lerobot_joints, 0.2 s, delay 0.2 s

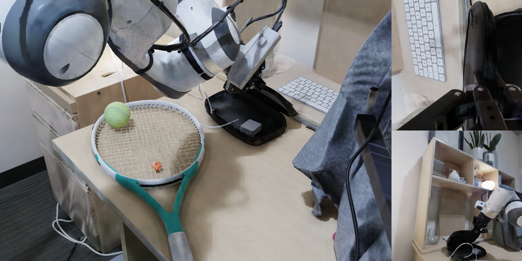R joints -14 60 11 -67 -58 161 -31, 890 -100 131, 62 -26 -74, -68 28 -67, 12. Camera 37 -460 604, 70 45 -55, 54 -84 0
{"j1.pos": -14.2, "j2.pos": 60.2, "j3.pos": 10.7, "j4.pos": -66.8, "j5.pos": -58.2, "j6.pos": 161.3, "j7.pos": -30.8, "grip.pos": 14}

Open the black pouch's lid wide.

{"j1.pos": -21.3, "j2.pos": 60.0, "j3.pos": 23.1, "j4.pos": -64.4, "j5.pos": -46.1, "j6.pos": 147.4, "j7.pos": -50.4, "grip.pos": 0}
